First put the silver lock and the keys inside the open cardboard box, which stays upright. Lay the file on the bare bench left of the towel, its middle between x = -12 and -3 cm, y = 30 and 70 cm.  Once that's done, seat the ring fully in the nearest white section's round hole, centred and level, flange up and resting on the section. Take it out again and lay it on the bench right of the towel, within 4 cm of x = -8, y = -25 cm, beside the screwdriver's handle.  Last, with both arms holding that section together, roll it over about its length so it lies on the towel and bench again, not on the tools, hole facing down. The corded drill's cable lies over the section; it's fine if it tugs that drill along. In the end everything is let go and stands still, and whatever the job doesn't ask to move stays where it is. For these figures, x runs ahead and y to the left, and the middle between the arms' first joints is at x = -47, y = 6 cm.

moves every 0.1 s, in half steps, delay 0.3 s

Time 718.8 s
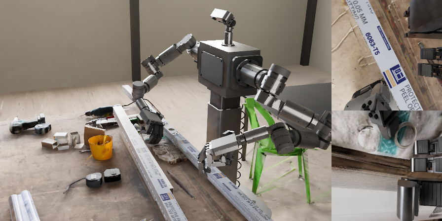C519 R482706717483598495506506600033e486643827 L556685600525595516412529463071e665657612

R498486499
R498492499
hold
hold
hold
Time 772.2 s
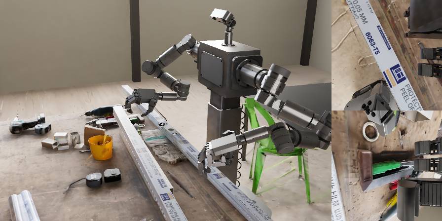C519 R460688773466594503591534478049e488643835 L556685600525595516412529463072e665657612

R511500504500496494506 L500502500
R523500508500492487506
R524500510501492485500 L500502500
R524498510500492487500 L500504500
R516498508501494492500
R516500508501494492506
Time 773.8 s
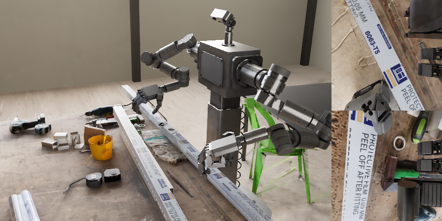C519 R474688778492600499599508494061e486632848 L556686601526595515412530463072e665657612

R519498507501494490506e492470506 L500502500e506492496
R519498507500494489500e492468504
R517498506499494491500 L500502500
R514500507500494494500 L500502500
R513500507500494494500 L500502500
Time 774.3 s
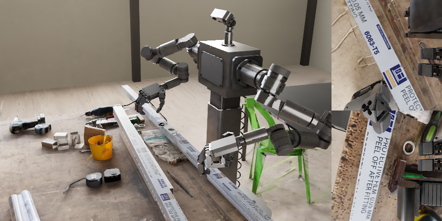C519 R480687780504600499600497501066e485624852 L556687600525596515412529463072e666656612

R509500503500496494500
R508498503499498496506 L500502500
R509498503499498496506e494482498
R509500503500496494500e493478495 L500502500
R508500503501496496500
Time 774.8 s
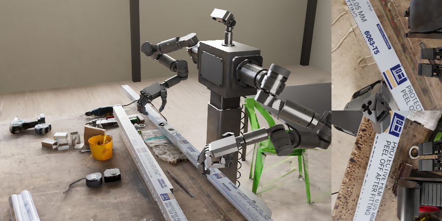C519 R483687781510600499599490505068e485618855 L556687600525596515412529463072e666656612

R507500505501498496500
R508500503499498496500 L500502500
R506498502
R506500502501498498500 Le506492494
R504500501499498496500e495484496 Le506492494
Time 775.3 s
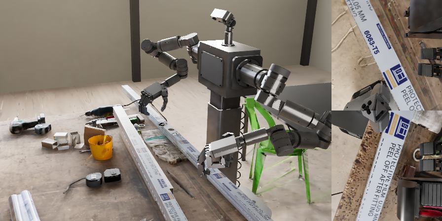C519 R485687782514599500599486508071e485614855 L556687601525596515412529463072e666656612

R504500501e494484494
R504498501501498498500 L500502500
R504498501
R504500501501498498500
R506500502
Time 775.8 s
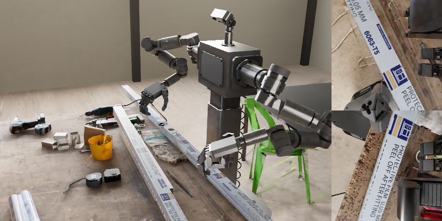C519 R487687783517599500598483509071e484611856 L556688600525596515412529463072e666655611

R504500501499498497500
R504500501
R504500501501498498500e494490492
R506500502e493488489
L500502500
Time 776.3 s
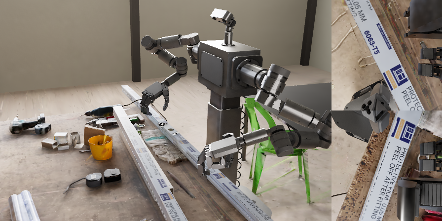C519 R488687783519598500598481511071e484609856 L556688600525596515412529463072e666655611

hold
hold
hold
hold
R499510497499498497500 L500510500
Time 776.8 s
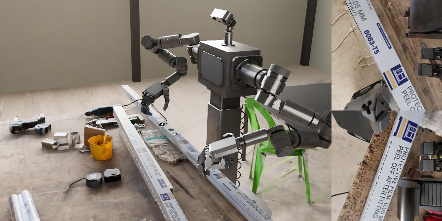C519 R489687784520598500597480511071e484608855 L556688600525596515412529463072e666655612

R499518497 L502518501
R497520501 L504520501
R498518499 L504520501
R498518499 L502516501502498501500
R498514499 L502512501
R498512499 L502512501
R498512499 L501512503
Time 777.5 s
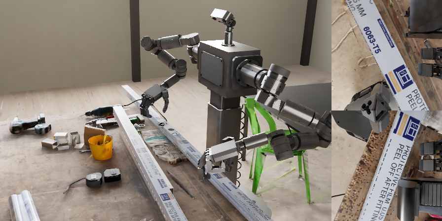C519 R488691783521598500597480512071e484610855 L556692600525596515412529463072e667656614

R500512500e494506487 L500512500
R500510500e492504487 L500510500
R500508500 L500508500e505494498
R500508500 L500508500e506492496
R500508500 L502508501
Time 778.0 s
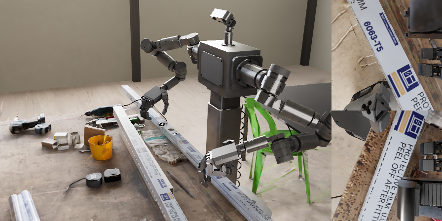C519 R488694783521598500597479512071e483612853 L557696601526595515412530463072e667656616

R500506500 L502506501
R500506500 L499506502
R500506500 L500506500
R500506500 L500506500
R500506500 L500504500
